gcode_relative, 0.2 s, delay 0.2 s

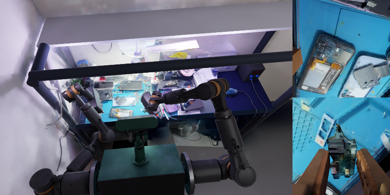R 443 -57 63, 22 19 -96, -84 -46 -28, 18. L 474 238 104, 13 -16 -98, 97 24 9, 72. Camera -122 -24 1111, 53 -3 -85, -9 -100 -2

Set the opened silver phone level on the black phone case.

T1 G91 G1 X0.0 Y0.0 Z0.0 A0.0 B0.0 C0.0 S13.8
T2 G91 G1 X-0.1 Y-10.1 Z-21.8 A-1.9 B1.4 C-8.7 S72.0
